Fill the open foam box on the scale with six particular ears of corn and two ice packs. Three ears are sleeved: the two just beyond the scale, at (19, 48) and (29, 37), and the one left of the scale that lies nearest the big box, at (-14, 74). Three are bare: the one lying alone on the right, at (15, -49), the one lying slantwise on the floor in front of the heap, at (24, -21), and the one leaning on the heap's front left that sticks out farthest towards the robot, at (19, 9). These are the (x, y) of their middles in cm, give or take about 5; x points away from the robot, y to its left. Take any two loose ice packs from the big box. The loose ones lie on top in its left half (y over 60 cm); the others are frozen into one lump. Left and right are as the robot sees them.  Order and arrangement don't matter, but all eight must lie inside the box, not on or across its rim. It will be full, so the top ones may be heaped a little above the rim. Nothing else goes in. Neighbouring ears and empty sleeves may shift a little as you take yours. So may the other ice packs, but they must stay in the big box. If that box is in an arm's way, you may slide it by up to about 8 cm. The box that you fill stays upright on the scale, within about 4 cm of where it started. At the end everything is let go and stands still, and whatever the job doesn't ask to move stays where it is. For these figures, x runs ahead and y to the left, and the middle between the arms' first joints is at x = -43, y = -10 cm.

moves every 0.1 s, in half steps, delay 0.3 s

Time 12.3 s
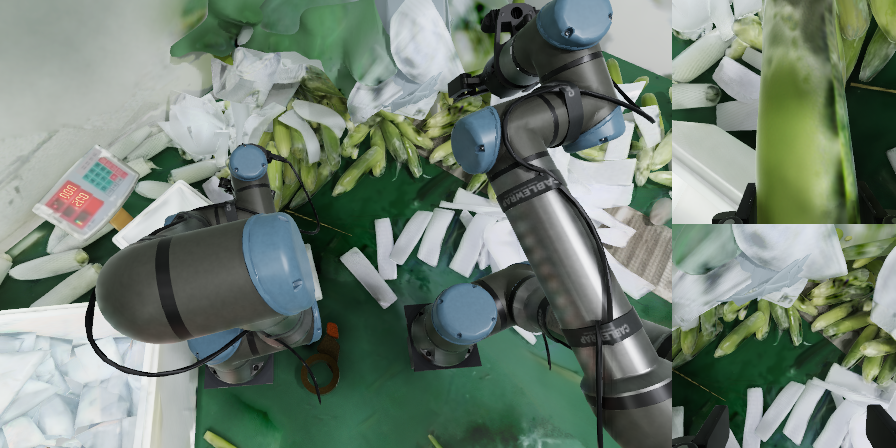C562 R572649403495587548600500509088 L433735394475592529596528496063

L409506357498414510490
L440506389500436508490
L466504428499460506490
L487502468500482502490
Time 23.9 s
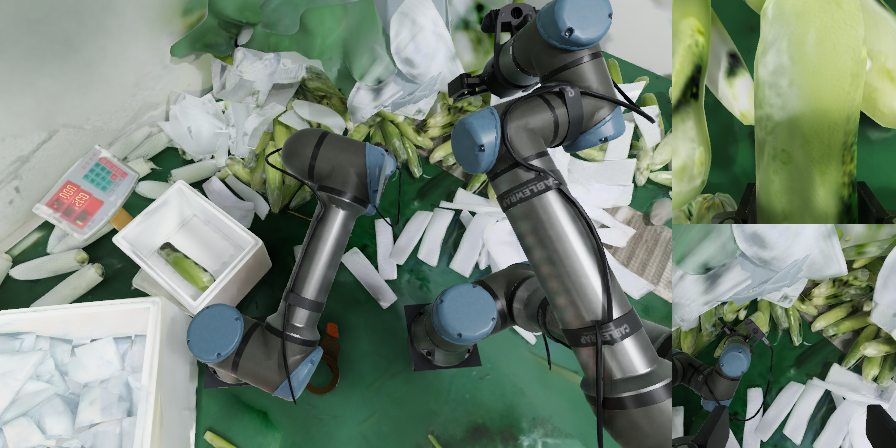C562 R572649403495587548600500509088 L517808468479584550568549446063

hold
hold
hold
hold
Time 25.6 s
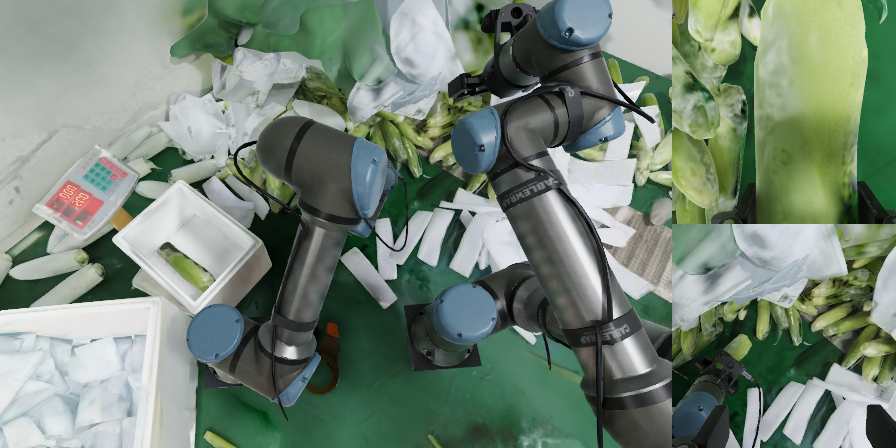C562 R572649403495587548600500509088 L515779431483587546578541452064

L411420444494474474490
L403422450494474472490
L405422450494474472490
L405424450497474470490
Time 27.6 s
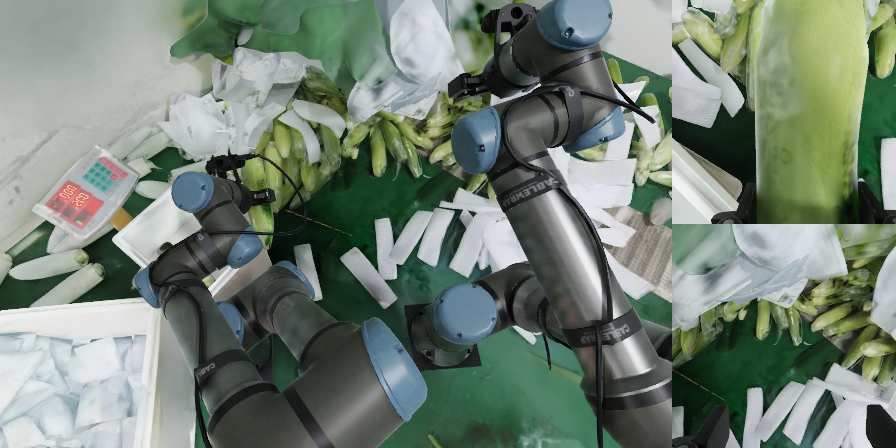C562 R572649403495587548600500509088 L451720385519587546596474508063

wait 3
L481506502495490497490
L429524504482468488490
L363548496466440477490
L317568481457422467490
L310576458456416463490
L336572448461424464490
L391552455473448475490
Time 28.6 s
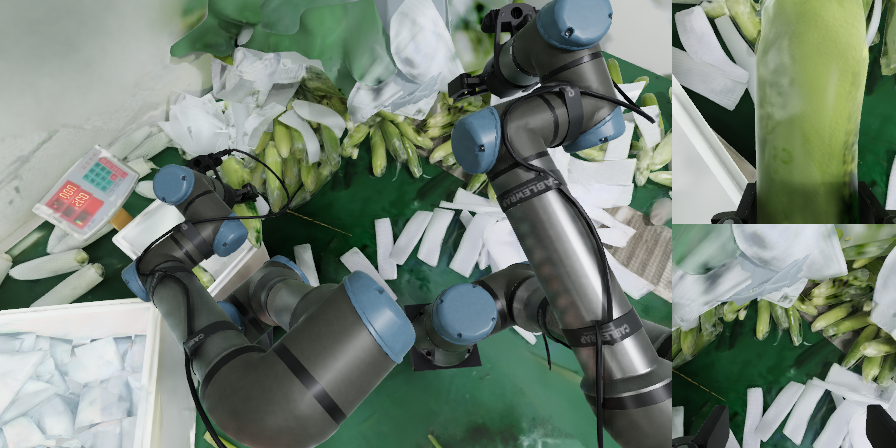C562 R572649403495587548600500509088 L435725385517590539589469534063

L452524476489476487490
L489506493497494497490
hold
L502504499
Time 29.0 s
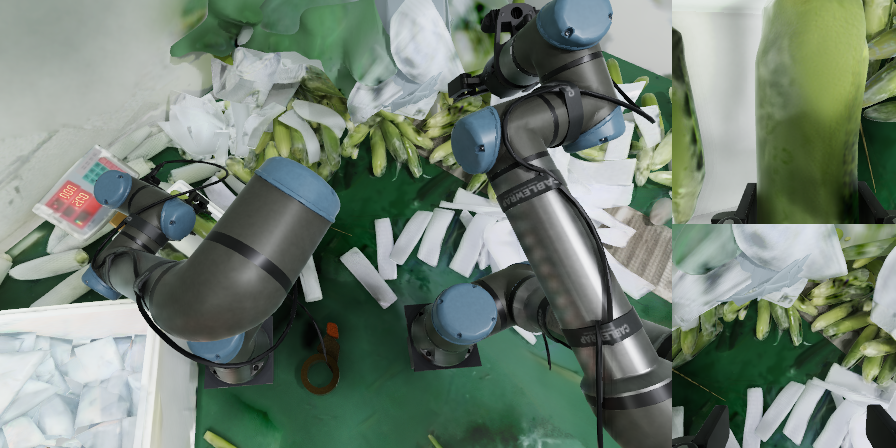C562 R572649403495587548600500509088 L409737378521594527559466573063

hold
L498508500
L491526504
L481550510
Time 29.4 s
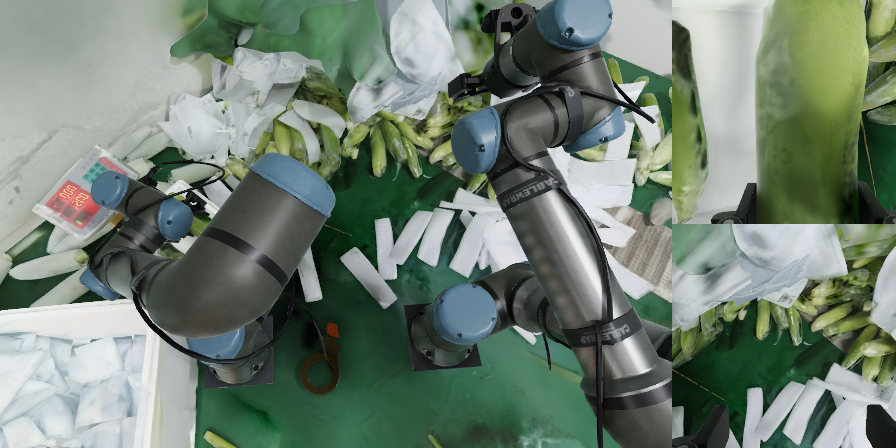C562 R572649403495587548600500509088 L408737378521594527558466574063

L476576515
L476594515
L483608512
L490612508
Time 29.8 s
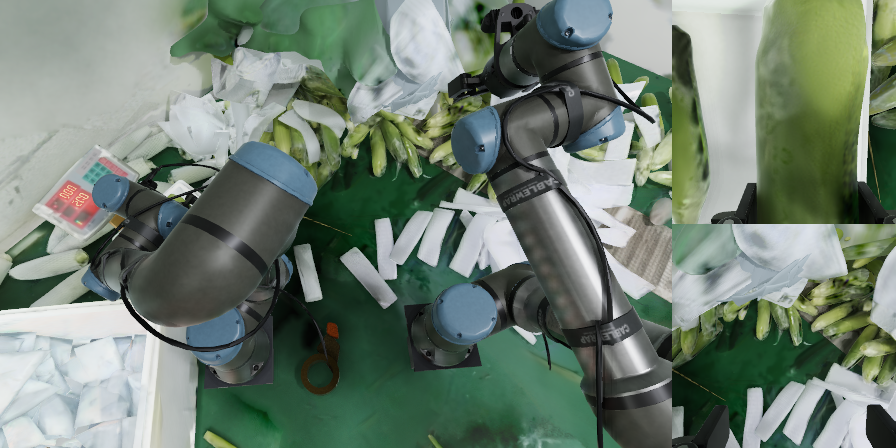C562 R572649403495587548600500509088 L406742379521594527558466574063

L499610504
L506600499
L511586497
L514566495
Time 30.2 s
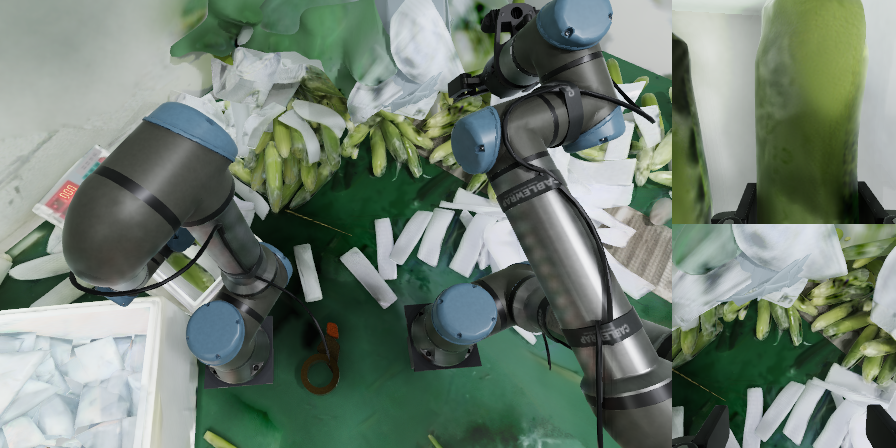C562 R572649403495587548600500509088 L402761381521594527558466574063

L511542497
L509520498
L504506499
hold
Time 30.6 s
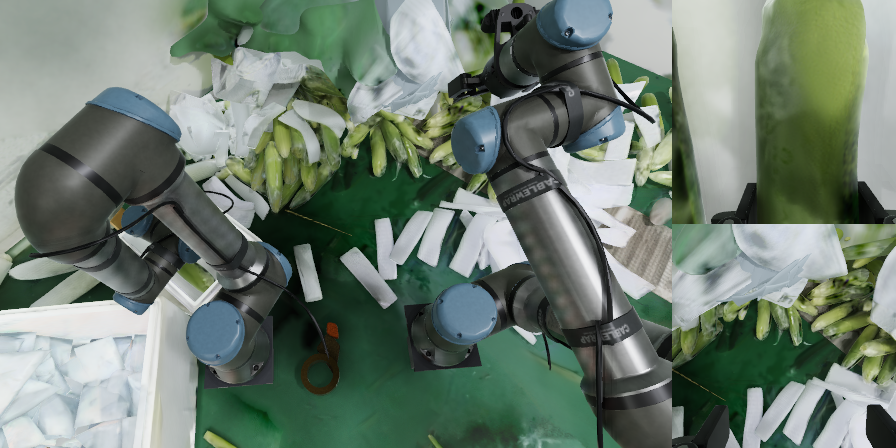C562 R572649403495587548600500509088 L403776381521594527558466574063

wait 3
L502508499
L500516498
L500514500500500500514
L500506500500500500513
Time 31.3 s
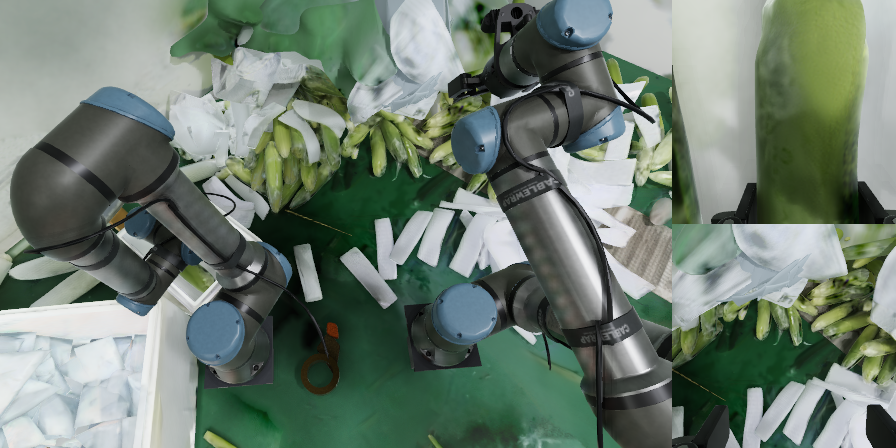C562 R572649403495587548600500509088 L404777381521594527558466574063

L498498500500500500513
L498498500500500500509
L492466492
L485436484
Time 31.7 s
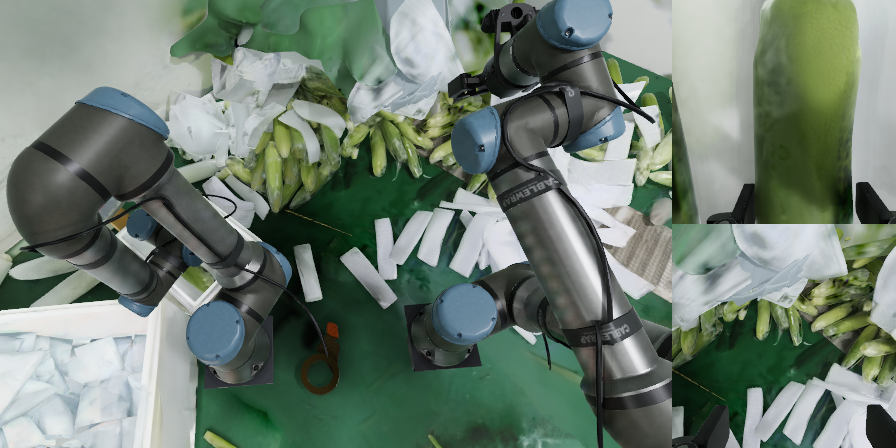C562 R572649403495587548600500509088 L404779381521594527558466574072

L482400481497500503500
L486394482495500505500
L488384489492500506505
L492386492492500506505
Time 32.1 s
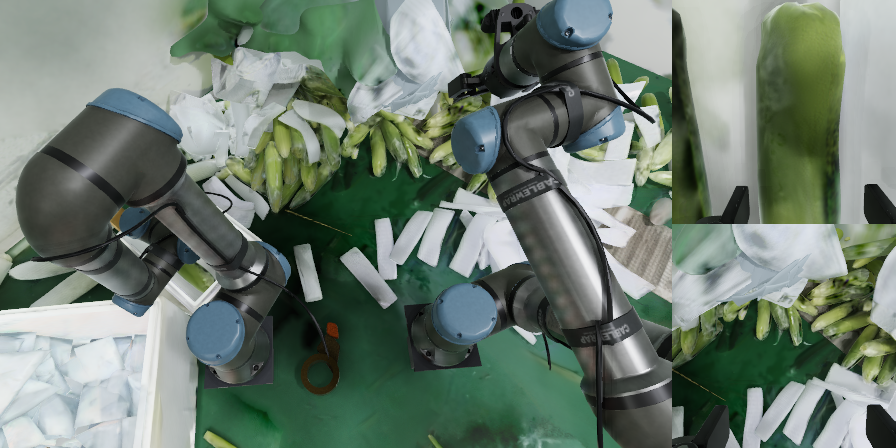C562 R572649403495587548600500509088 L403772379521594526558466574076

L493384496492500508507
L495384495490500508500
L495384497490500508505
L495384495490500508500
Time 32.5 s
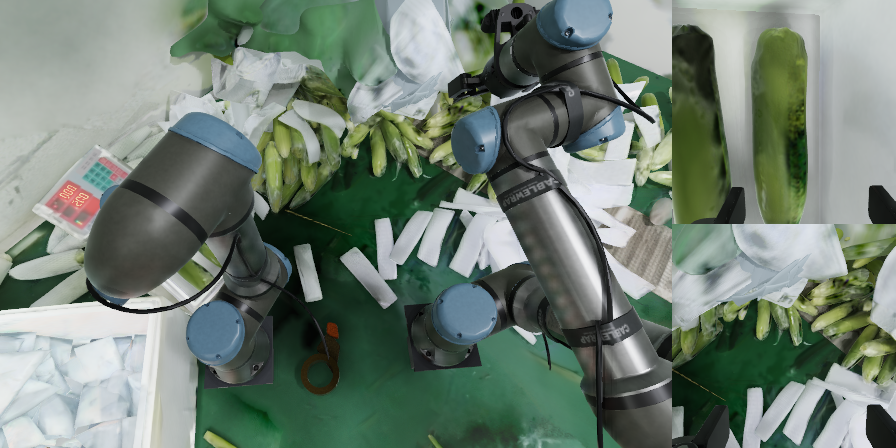C562 R572649403495587548600500509088 L401751377518596522559472576081

L495398497492500508500
L495412495492500506500
L497452497
L499478498
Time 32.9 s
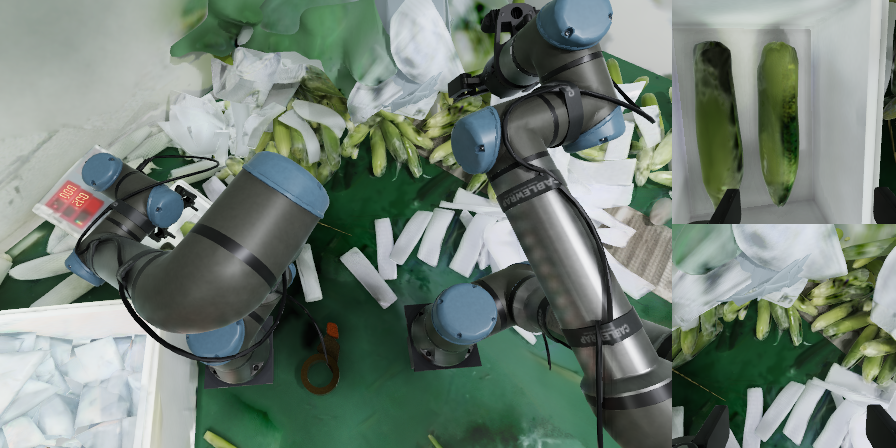C562 R572649403495587548600500509088 L400731376513598516560479577086

hold
hold
L498504508500502502500
L497512528496508507500
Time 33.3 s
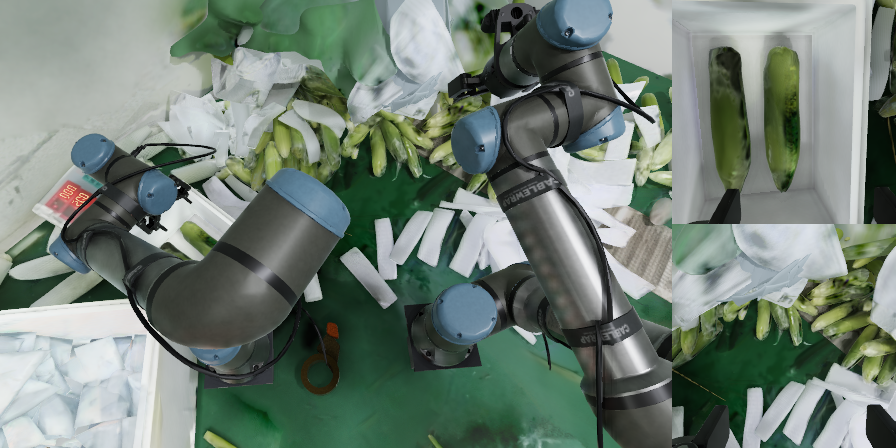C562 R572649403495587548600500509088 L400722375511598514561482578086

L496526559495516513500
L501542591491522519500
L514558621492528525500
L537572647495530530500
L566586662498532533500
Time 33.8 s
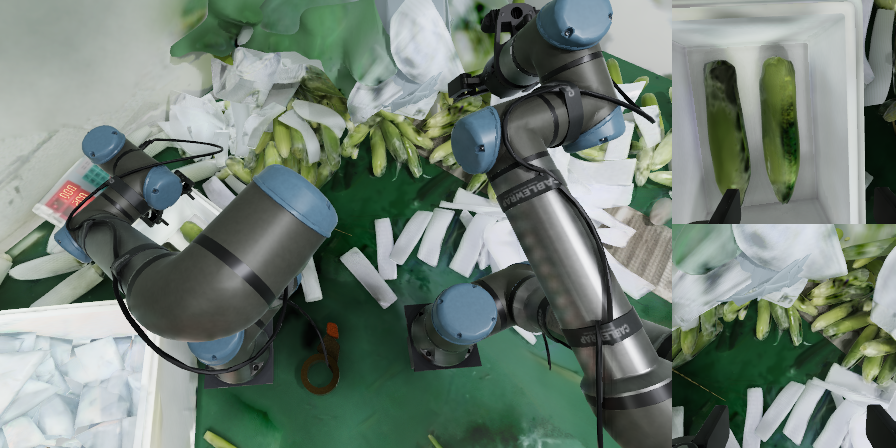C562 R572649403495587548600500509088 L399724380508599511565486575086

L595596663503532532500
L620600652507530530500
L633596631510528527500
L631588604511522523500
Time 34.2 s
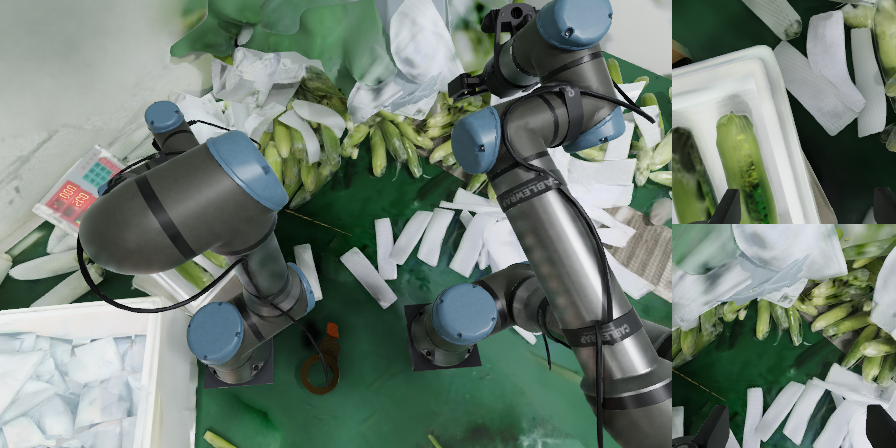C562 R572649403495587548600500509088 L407739409490599509580503560086

L612570572510518517500
L575546541508510510500
L533520516503506505500
L507506504
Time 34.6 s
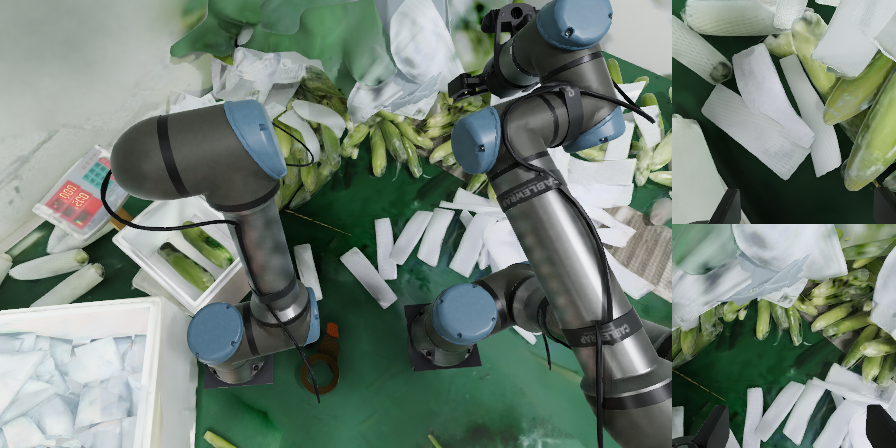C562 R572649403495587548600500509088 L427754430477596516587513548086

hold
hold
hold
L507514506499502504500
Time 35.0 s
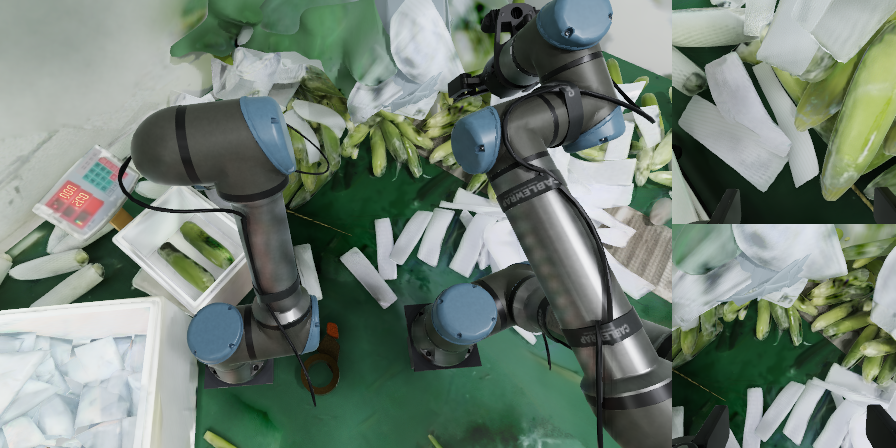C562 R572649403495587548600500509088 L437759435473594520589516544086

L528550519500510516500
L555592530503520530500
L575618528505526538500
L576614516506526536500
L558582506504518528500
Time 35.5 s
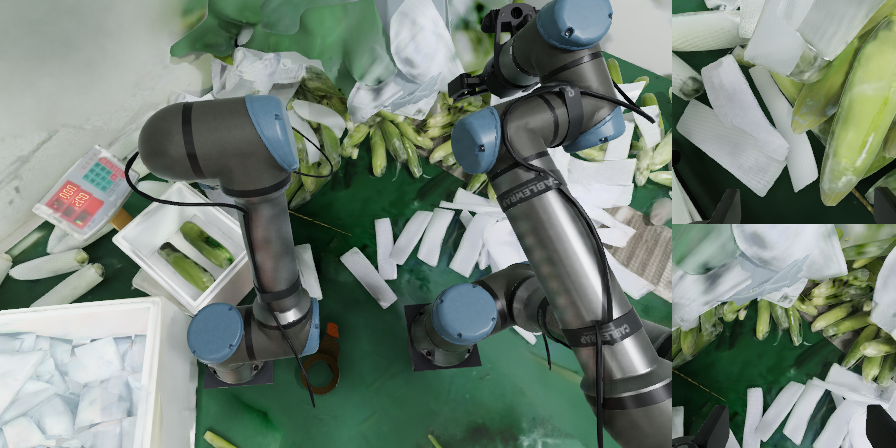C562 R572649403495587548600500509088 L440765437468592522589521541086

L529540499501508513500
L508510500
hold
hold
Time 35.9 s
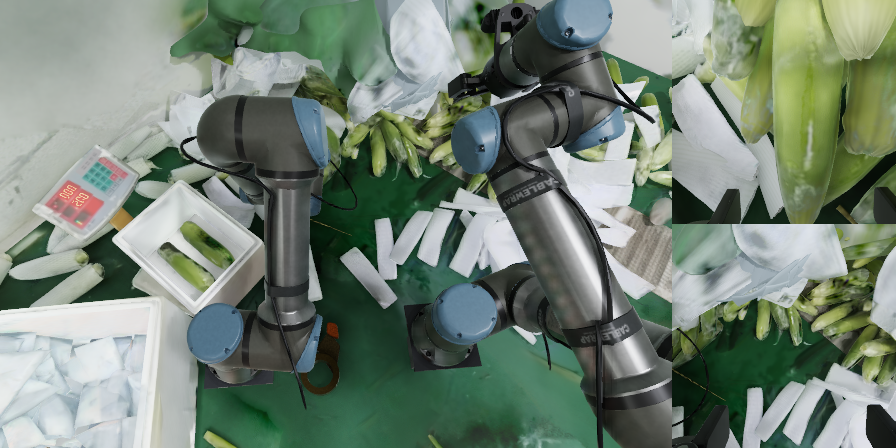C562 R572649403495587548600500509088 L451782440454584529588538529086

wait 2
L493508504502502500495
L488518507502502500495
L484528508500502500495
L486530507
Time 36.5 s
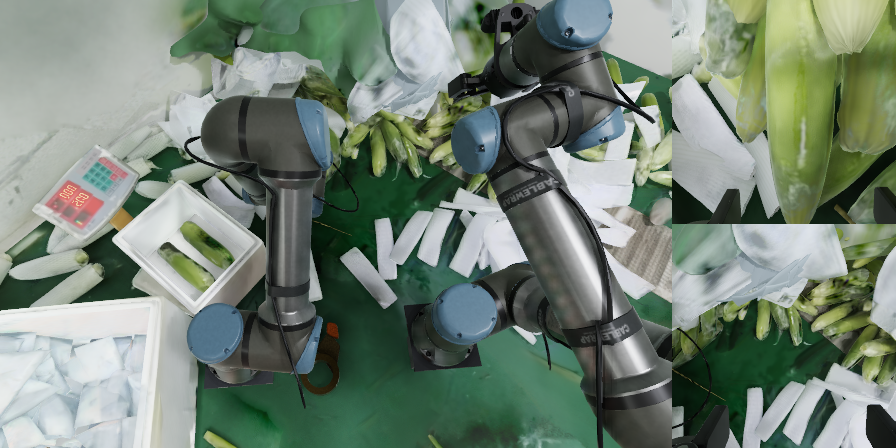C562 R572649403495587548600500509088 L452783439454584529588538529086

L484530508
L488524505
L488524505500502500500
L488526505
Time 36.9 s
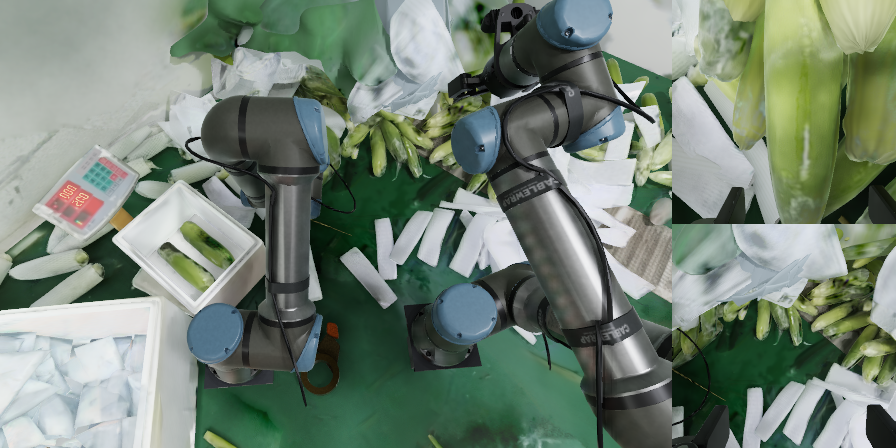C562 R572649403495587548600500509088 L449787441454583530588538528081

L484530508
L486530509500502500500
L488526507
L490524506
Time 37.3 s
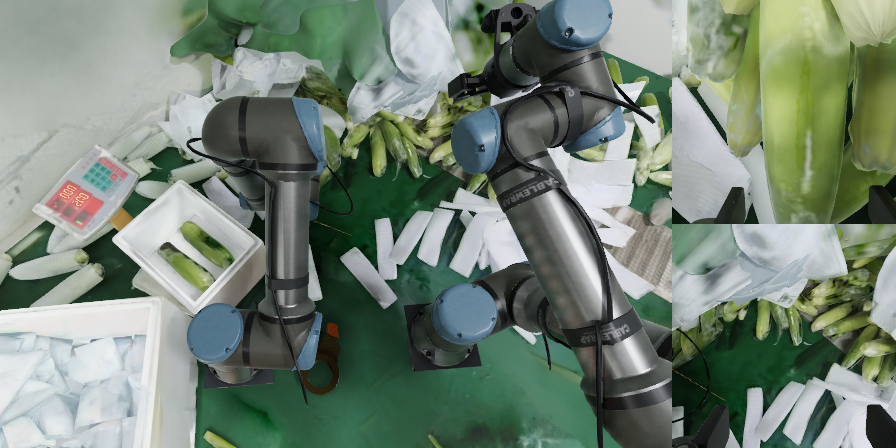C562 R572649403495587548600500509088 L447791442454583531588538528081

L490520506
L491520504
L490518506
L490518506
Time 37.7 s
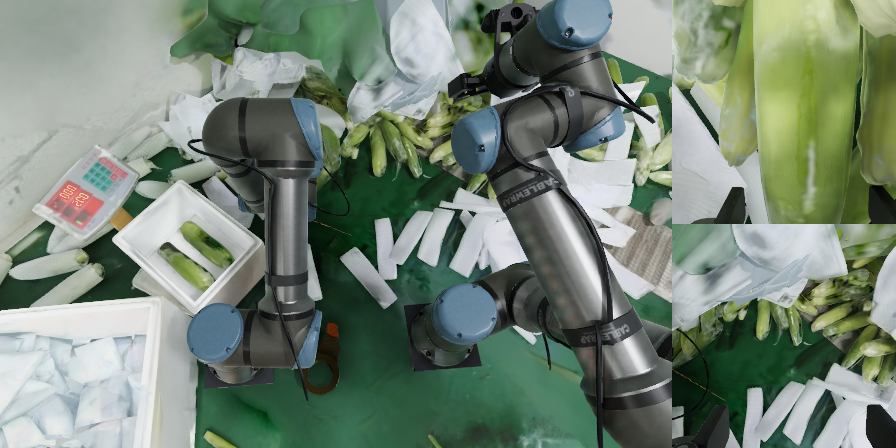C562 R572649403495587548600500509088 L445796444454583531588538527081

L493514502498500500460
L498508501498500500460
L500504498500500500460
L500500500500500500460
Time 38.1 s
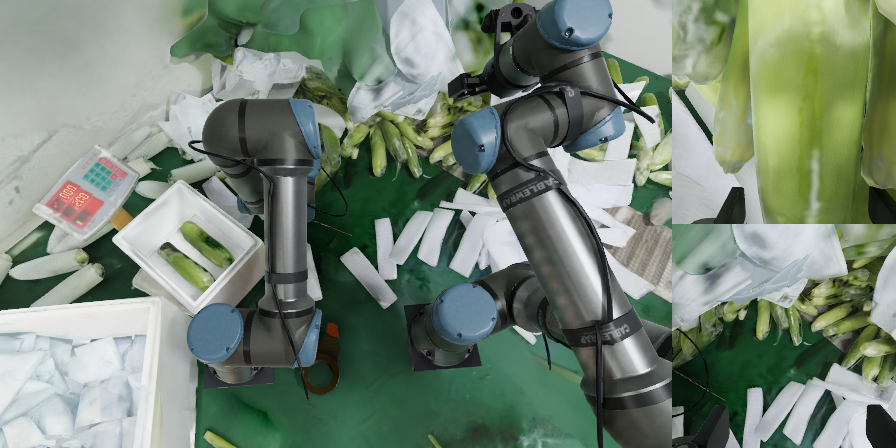C562 R572649403495587548600500509088 L443798445455583531588538527081

L500500500500500500460
L500502498500500500460
L500500500500500500460
hold
